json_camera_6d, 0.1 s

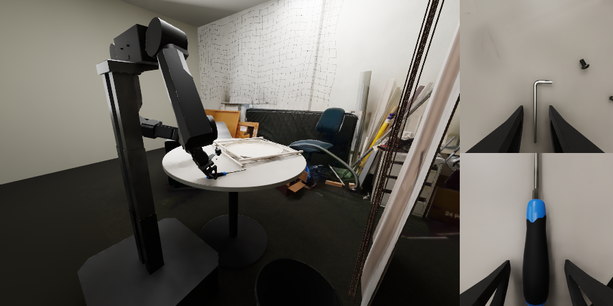R -88 114 904, 43 75 50, 50 27 -83, 60. L -228 16 1190, 27 69 68, 85 17 -51, 28. Camera 409, 0 -95 -31
{"right": {"position": [-0.088, 0.114, 0.904], "rotation": [0.753, -0.607, 0.254, 0.496, 0.270, -0.825], "gripper": 0.060}, "left": {"position": [-0.228, 0.016, 1.190], "rotation": [0.460, -0.707, 0.537, 0.846, 0.167, -0.505], "gripper": 0.028}}

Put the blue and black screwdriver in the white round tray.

{"right": {"position": [-0.087, 0.112, 0.906], "rotation": [0.753, -0.610, 0.249, 0.495, 0.274, -0.824], "gripper": 0.062}, "left": {"position": [-0.228, 0.017, 1.190], "rotation": [0.462, -0.702, 0.542, 0.846, 0.166, -0.506], "gripper": 0.030}}
